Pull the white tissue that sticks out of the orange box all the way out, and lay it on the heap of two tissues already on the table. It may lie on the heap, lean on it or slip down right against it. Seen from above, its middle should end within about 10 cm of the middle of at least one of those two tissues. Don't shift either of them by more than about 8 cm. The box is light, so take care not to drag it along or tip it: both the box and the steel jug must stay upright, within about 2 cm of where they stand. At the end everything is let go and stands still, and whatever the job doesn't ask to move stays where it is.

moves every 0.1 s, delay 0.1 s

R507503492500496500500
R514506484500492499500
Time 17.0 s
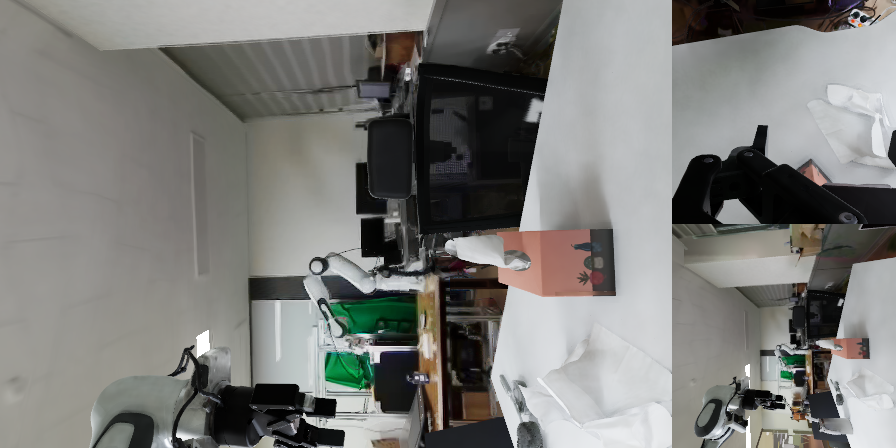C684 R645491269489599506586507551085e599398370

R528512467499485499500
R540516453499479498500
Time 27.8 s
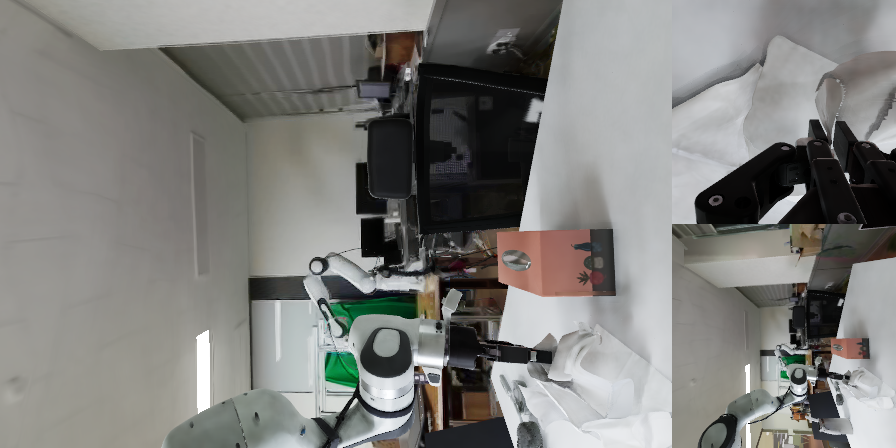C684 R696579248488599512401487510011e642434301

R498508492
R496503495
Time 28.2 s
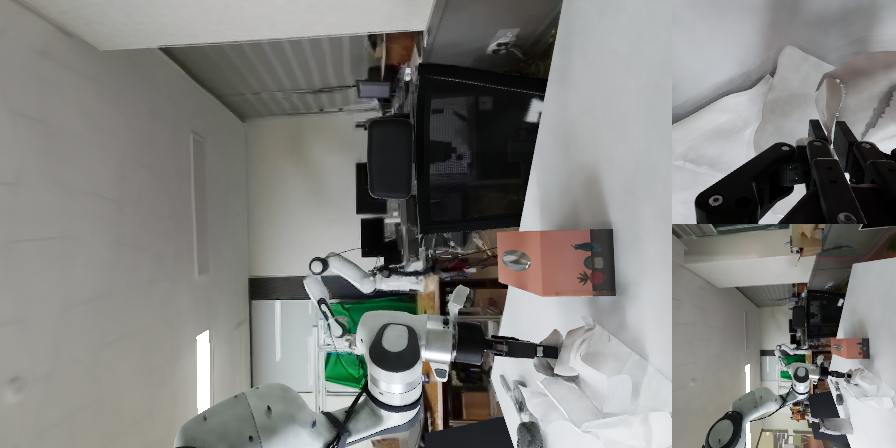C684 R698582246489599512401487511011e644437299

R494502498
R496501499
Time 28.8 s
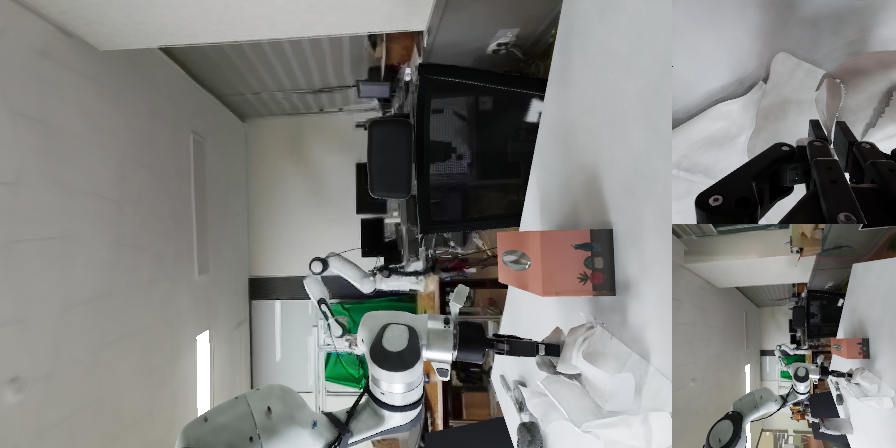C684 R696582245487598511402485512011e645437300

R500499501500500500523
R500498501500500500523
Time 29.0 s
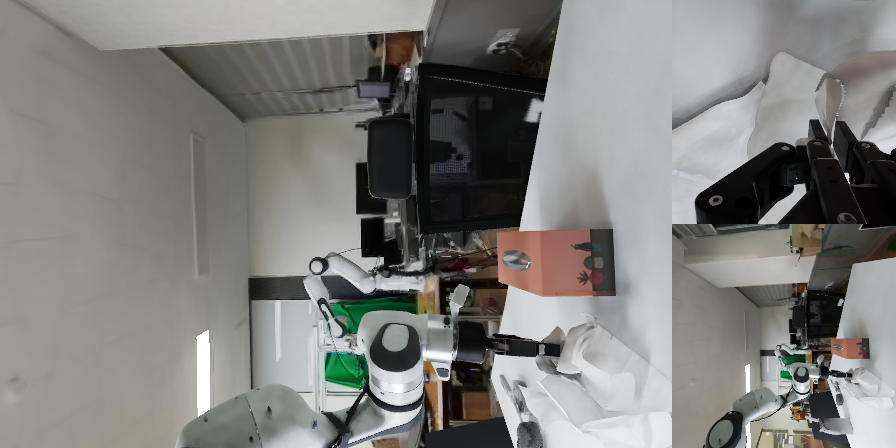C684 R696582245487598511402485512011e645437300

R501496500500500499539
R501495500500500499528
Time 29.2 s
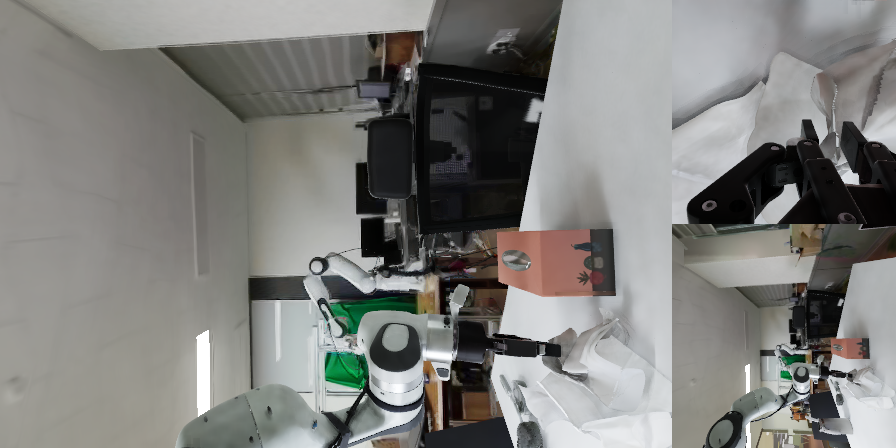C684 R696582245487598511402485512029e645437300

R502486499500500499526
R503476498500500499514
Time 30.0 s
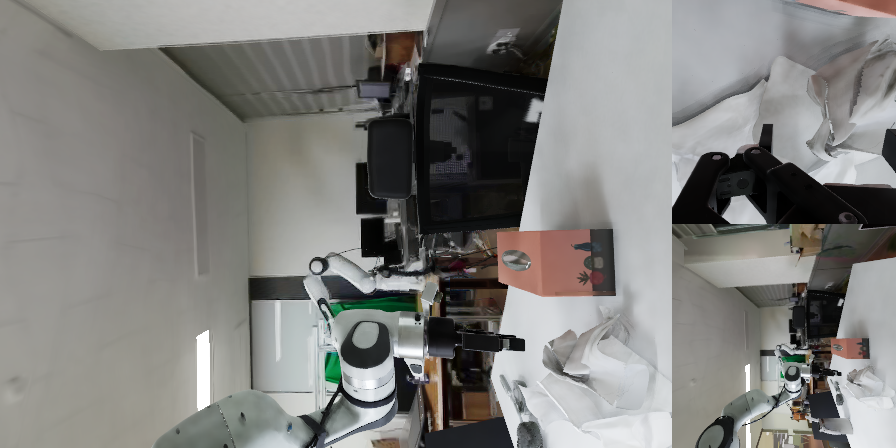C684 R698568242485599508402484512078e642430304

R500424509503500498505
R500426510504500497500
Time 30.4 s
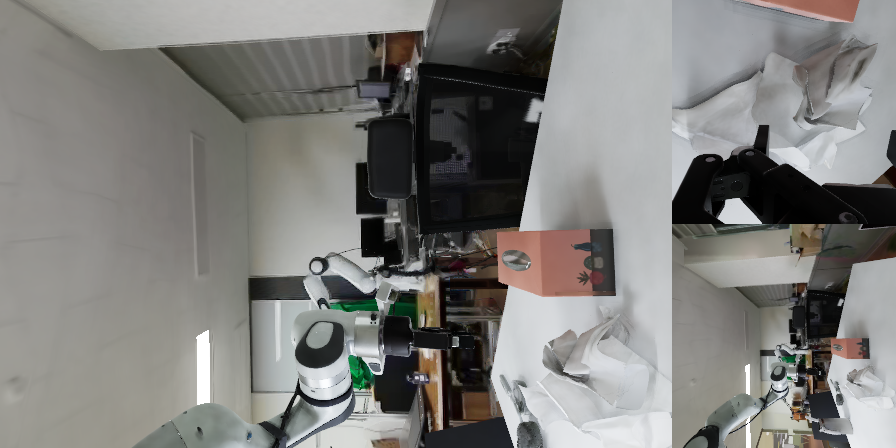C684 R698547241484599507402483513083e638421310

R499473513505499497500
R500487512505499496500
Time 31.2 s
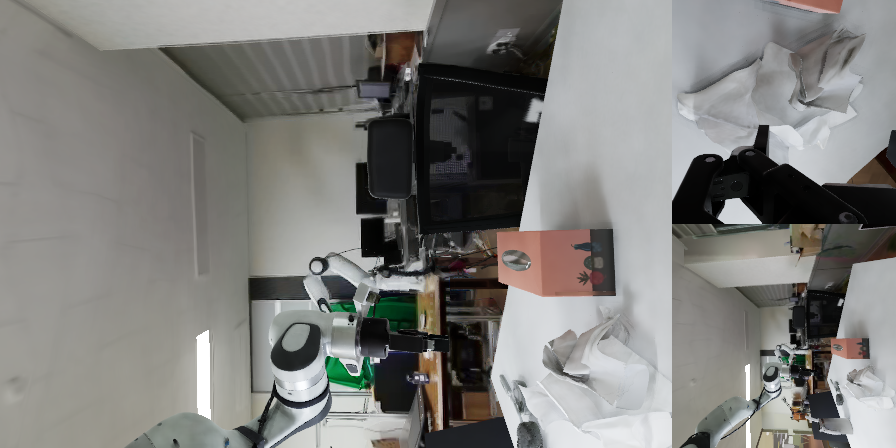C684 R698538242486599510402485512083e636417314

R499496504
R499497502
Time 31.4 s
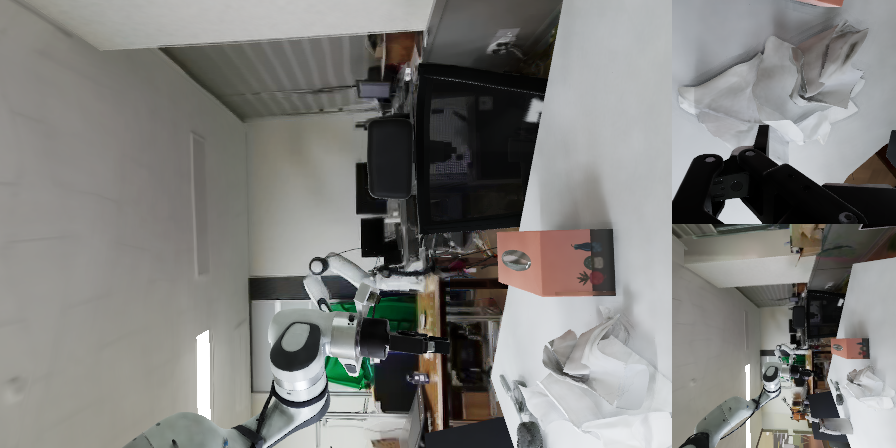C684 R698538243487599511402486512083e635417314

R500498501
hold
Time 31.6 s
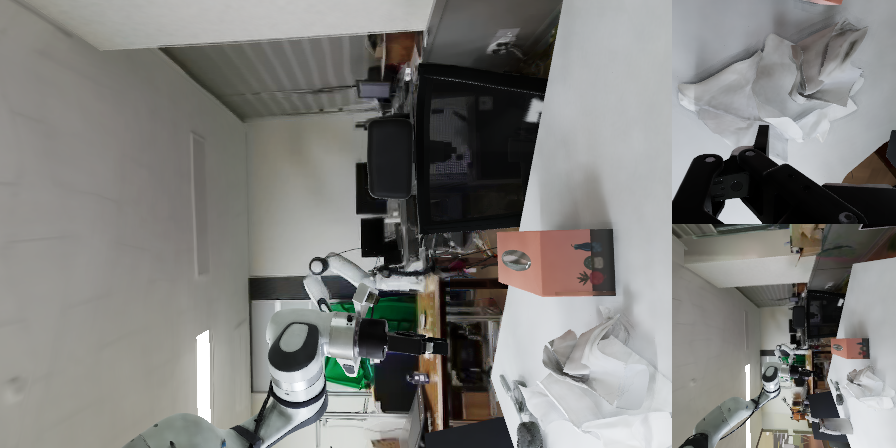C684 R698537244487599512402486511083e635416314

hold
hold
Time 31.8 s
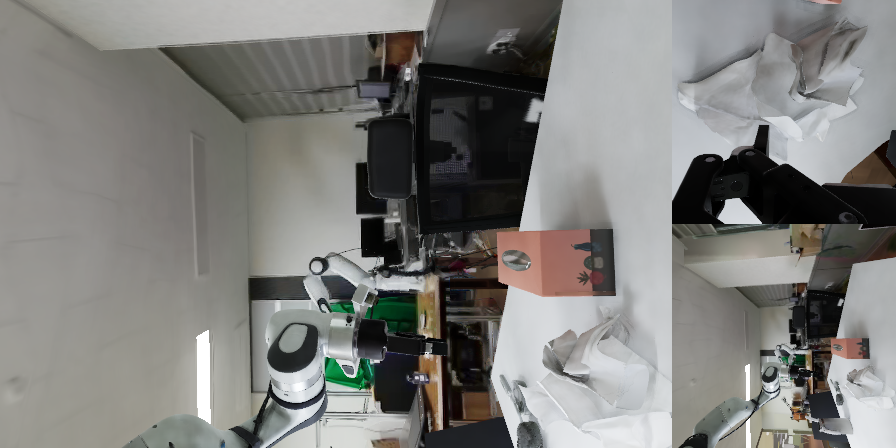C684 R698537244487599512402486511083e635416314

hold
hold
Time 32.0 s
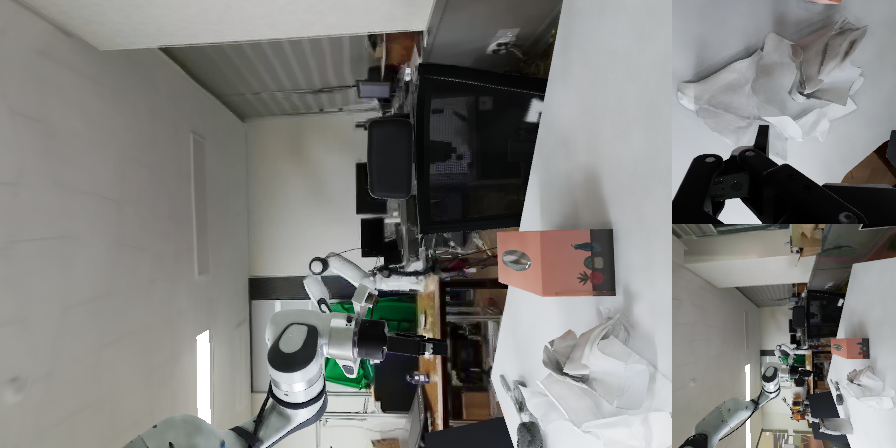C684 R698537244487599512402486511083e635416314

hold
hold
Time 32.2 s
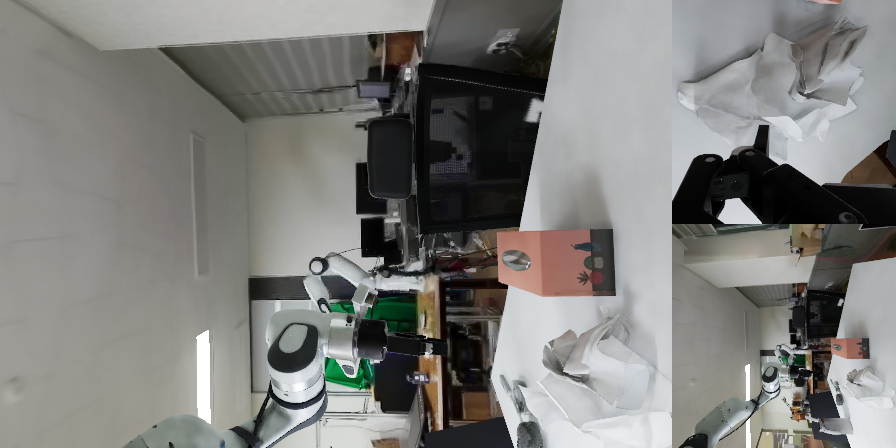C684 R698537244487599512402486511083e635416314

hold
hold
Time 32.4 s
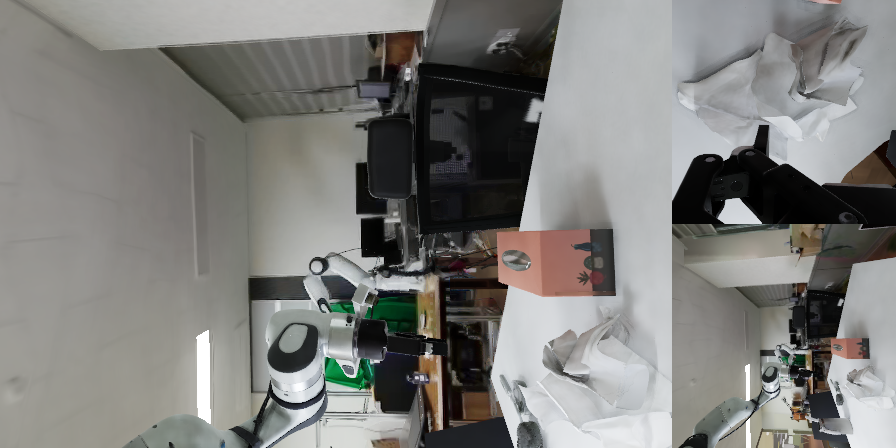C684 R698537244487599512402486511083e635416314

hold
hold
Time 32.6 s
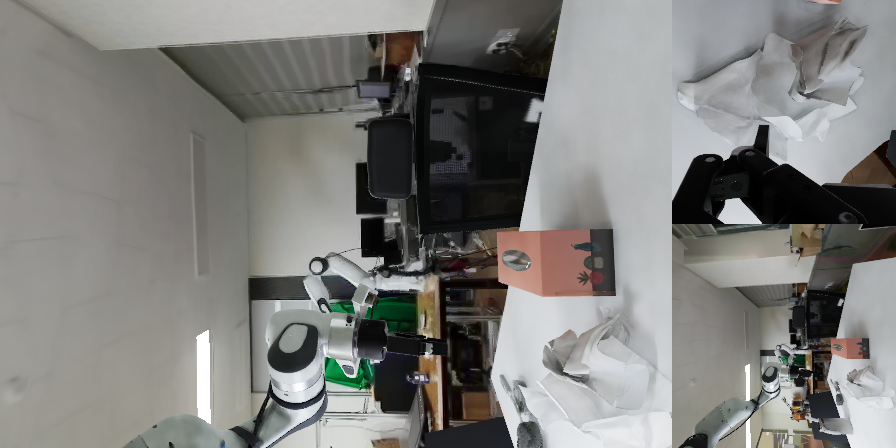C684 R698537244487599512402486511083e635416314

hold
hold
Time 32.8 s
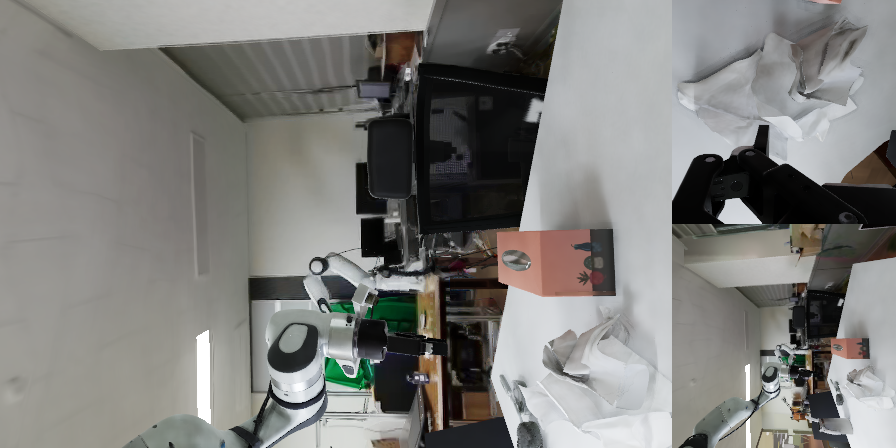C684 R698537244487599512402486511083e635416314

done
